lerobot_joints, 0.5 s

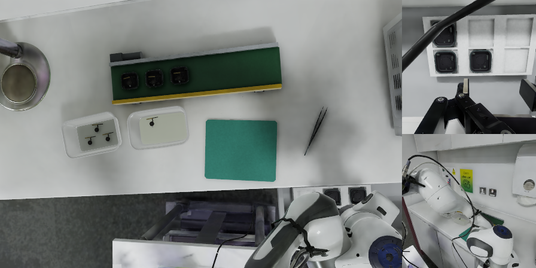R joints -12 19 -41 -127 21 139 -70, 333 -437 -22, 0 -1 -100, -6 100 -1, 68. Camera 549 -210 917, -1 17 -99, 0 -99 -17
{"j1.pos": -12.0, "j2.pos": 19.3, "j3.pos": -40.6, "j4.pos": -126.5, "j5.pos": 20.5, "j6.pos": 139.3, "j7.pos": -70.2, "grip.pos": 78}

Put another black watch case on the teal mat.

{"j1.pos": -20.9, "j2.pos": 33.5, "j3.pos": -30.0, "j4.pos": -122.7, "j5.pos": 32.9, "j6.pos": 147.4, "j7.pos": -79.8, "grip.pos": 78}
